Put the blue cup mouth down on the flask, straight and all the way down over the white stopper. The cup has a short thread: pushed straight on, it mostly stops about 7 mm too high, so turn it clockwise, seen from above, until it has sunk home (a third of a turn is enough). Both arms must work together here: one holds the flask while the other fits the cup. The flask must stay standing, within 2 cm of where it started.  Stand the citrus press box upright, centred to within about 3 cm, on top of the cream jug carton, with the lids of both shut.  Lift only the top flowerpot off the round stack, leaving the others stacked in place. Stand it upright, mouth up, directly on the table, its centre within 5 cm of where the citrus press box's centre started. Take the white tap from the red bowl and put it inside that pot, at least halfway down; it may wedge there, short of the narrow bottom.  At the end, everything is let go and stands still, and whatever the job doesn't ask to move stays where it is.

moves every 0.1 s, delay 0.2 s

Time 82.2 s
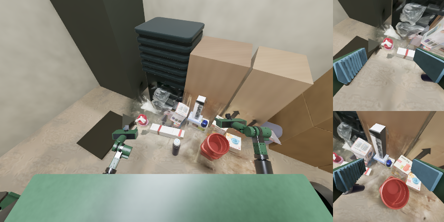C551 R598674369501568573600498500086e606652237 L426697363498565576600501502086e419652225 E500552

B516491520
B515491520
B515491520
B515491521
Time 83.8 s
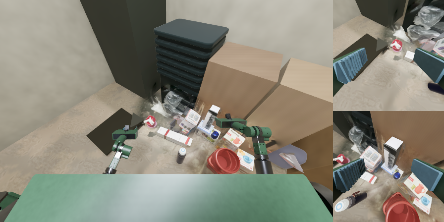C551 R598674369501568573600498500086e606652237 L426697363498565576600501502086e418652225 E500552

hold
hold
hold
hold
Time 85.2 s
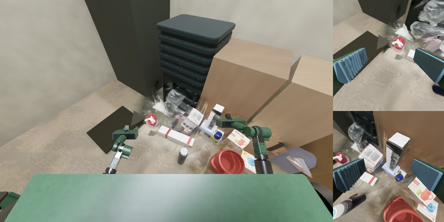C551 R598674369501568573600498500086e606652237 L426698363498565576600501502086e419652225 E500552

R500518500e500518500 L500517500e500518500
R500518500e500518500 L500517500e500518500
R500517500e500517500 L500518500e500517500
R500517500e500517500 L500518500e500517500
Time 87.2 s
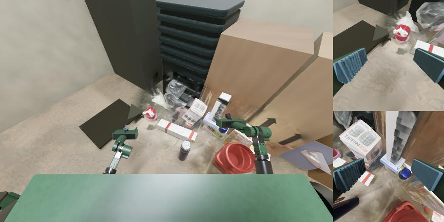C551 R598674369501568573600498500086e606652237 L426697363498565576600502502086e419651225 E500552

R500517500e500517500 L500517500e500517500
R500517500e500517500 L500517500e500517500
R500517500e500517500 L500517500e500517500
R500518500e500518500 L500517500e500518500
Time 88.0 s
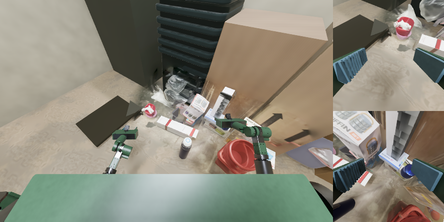C551 R598674369501568573600498500086e606652237 L426697363498565576600502502086e419652225 E500552

R500518500e500517500 L500517500e500517500
R500518500e500518500 L500517500e500518500
R500517500e500518500 L500517500e500518500
R500517500e500517500 L500518500e500517500
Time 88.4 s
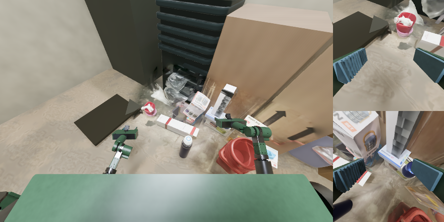C551 R598674369501568573600498500086e606651237 L426697363498565576600502502086e419651225 E500552

R500517500e500517500 L500518500e500517500
R500511500e500511500 L500511500e500511500
R500506500e500506500 L500505500e500506500
R500503499e500503500 L500502500e500503500
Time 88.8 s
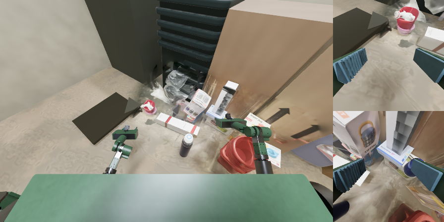C551 R598674369501569573600498500086e606651237 L426698363498566575600502502086e419651225 E500552

R500502500e500504500 L500502500e500504500
R500503500e500505501 L500503500e501505500
R500503500e500506501 L500503500e501506500
R500503500e500505501 L500503500e500505500
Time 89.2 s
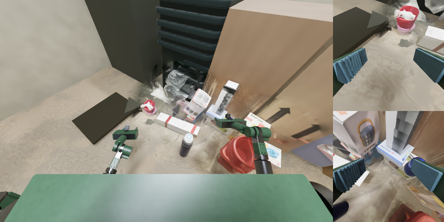C551 R599674369501569573600498500086e606651237 L426698363498565576600502501086e419651225 E500552

R500503500e500504500 L500502500e500504500
R500503500e501505501 L500503500e500505500
R500503500e501505501 L500503500e500506500
R500503500e500504500 L500504500e500504500
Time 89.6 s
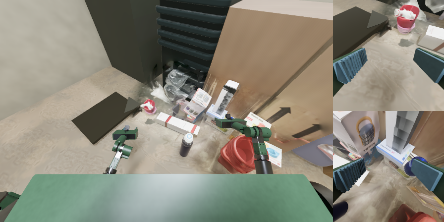C551 R599674369501569573600498500086e606651237 L426698363498565576600501502086e419651225 E500552

R500502500e500503500 L500503500e500503500
R499503500e500504500 L500502500e501504500
R500503500e500505501 L499502500e501505500
R500503500e500506501 L500502500e500506500
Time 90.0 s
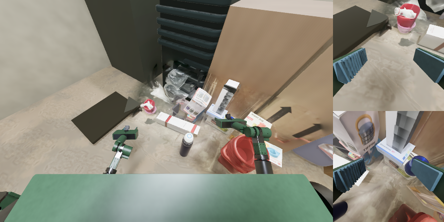C551 R599675369502568573600498500086e606652237 L426698363498565576600501502086e419652225 E500552

R500503500e500504500 L500503500e500504500
R500502500e500503500 L500503500e500503500
R500503500e500504500 L500503500e500504500
R500502500e500504500 Le501504500
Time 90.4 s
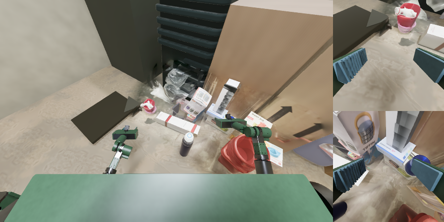C551 R599674369502569573600498500086e606652237 L426698363498565576600501502086e419652225 E500552

Re501504501 Le501504500
Re501504501 Le500504500
Re500504501 Le500504500
Re500504501 Le501504500
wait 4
R502500501499499500500 L507500499502503499500
R503501501497498499500 L514499497503506498500
R507501502494495498500 L526497493506511497500
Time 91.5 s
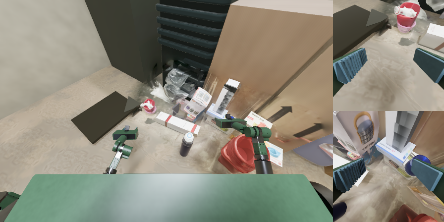C551 R599675369501569572600498501086e607651239 L427698363500564577600500500086e417652223 E500552

R510500503492493497500 L537495491509515495500
R514499505489492496500 L548494487510521494500
R517500506487490496500 L556491485511525493500
R520499509486488495500 L557490482511526493500
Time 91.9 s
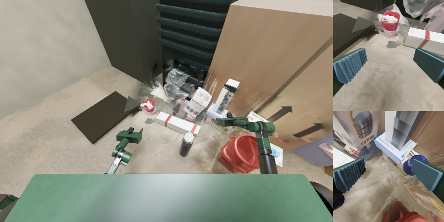C551 R603676370497578562599494511086e614649248 L444695360523554581597494476086e405652221 E500552

R522499509484487495500 L557490480510527494500
R523498509483487495500 L556490478509528494500
R522497509483487494500 L555491476509529494500
R522497509484487494500 L553492473508528495500
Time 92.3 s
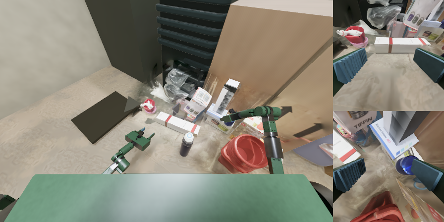C551 R612677372493591540594492533086e624641266 L470690350560537571578491438086e382650231 E500552

R522498509484487495500 L552493471508527495500
R520498508485489495500 L551494470507527495500
R518497508487490496500 L550493470506526496500
R514498506489491497500 L543494475506522497500
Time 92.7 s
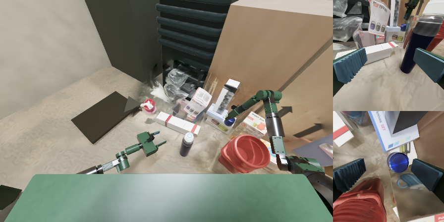C551 R621676375496599515585496552086e629631284 L495687336588523542544494410086e369644256 E500552

R511498505491493497500 L536495479505518497500
R508499504494495498500 L525496486504512498500
R505499503497497499500 L516498490503507499500
R502499501 L508499496501503499500
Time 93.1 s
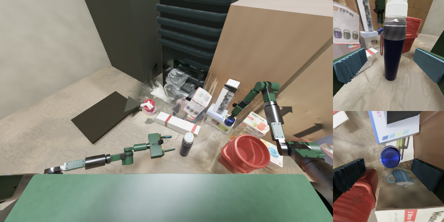C551 R626676377499600501578500562086e629623295 L510686326597518518518499402086e371640274 E500552

L502499499
hold
hold
R501507500 L507503503
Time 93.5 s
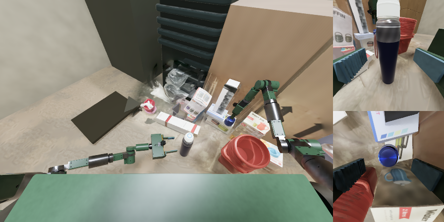C551 R627676377499600500578500563086e629622296 L512686325597517515516499401086e375641275 E500552

R501513499 L513505505
R501523499 L525506508
R501533499 L535508510
R500535499 L539506509e544510499
R500534499 L539505507e545509496
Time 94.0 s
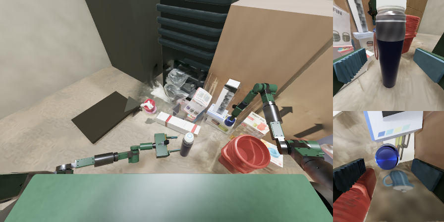C551 R628685377500600500578500563086e628623295 L521689328597517515516499401086e384643277 E500552

R500525499 L529504503
R499517500 L520502501
R499509500499500499464 L510501501500501500472
R500502500499500499464 L502500501500500500472e505502496
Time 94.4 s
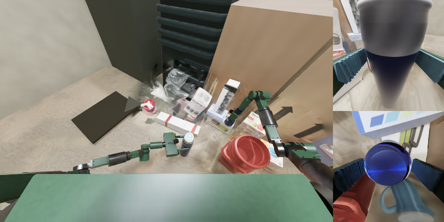C551 R628696377500600500578500563086e627625294 L534691330597517515515499401086e398645277 E500552

R500500500500500500481 L500500501500500500484e502503494
R500500500500500500482 L500500499500500500484
R500500500500500500482 L500500500500500500484
R499500500500500500482
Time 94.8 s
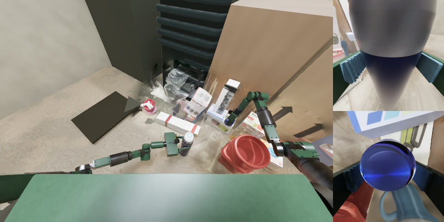C551 R628697377501600499578500563069e626625294 L534691330597517515515500401075e400645276 E500552

hold
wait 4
R501494500
R500487500
R499475500
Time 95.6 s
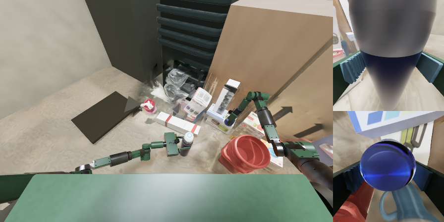C551 R628696377501600499578500563069e626625294 L534691330597517515515500401075e400645276 E500552

R499466499
R493470495501499500490
R486477490
R475480480500498500490
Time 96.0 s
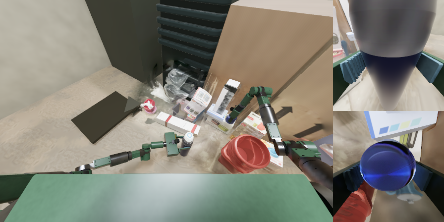C551 R626683376501600500577500564069e627625294 L534691330597517515515500401075e400645276 E500552

R465479475
R458480470500498501490
R454479467
R454480466500498500490
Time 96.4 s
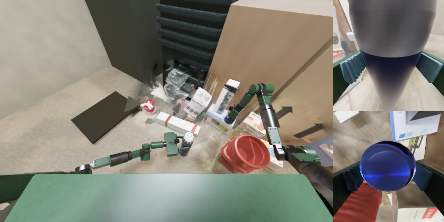C551 R612674366501600500576500565069e625629289 L534691330597517515515500401075e400645276 E500552

R453480466
R452480466
R452481467501498500490e485507498
R452481467e486504501
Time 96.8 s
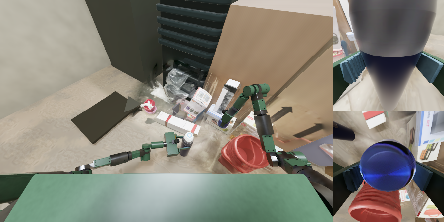C551 R592664351500600500575500566069e618634286 L534691330597517515515500401075e400645276 E500552

R453480467500498500490
R451480469
R450480469500498500490
R455479471500497500490
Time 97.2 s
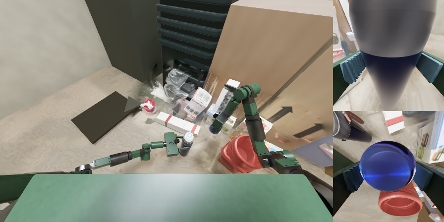C551 R569656336499600500574500567069e612634289 L534691331597517515515500401075e400645276 E500552

R454478472500497500490
R460481476e490475533
R468484479e487479527
R479489485
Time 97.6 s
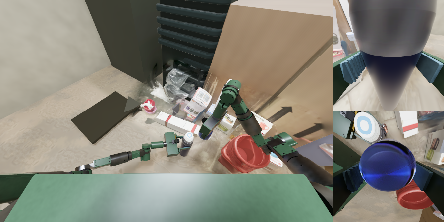C551 R550647324500600500572500569069e612626300 L534691331597517515515500401075e400645276 E500552

R486493490
R493497495e498492508
R498500499e503493506
hold
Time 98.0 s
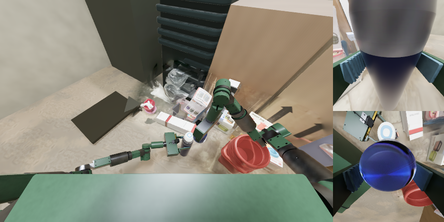C551 R543644319500600500572500570069e608622306 L534691331597517515515499401075e400645276 E500552

hold
hold
R496503505
R492505509499500500490
R486509514e499487512
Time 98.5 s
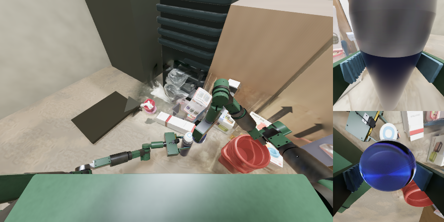C551 R543644320500600500572500569069e608620308 L534691331597517515515499401075e400645276 E500552

R481512519e497485514
R483515519
R485518516
R492519508
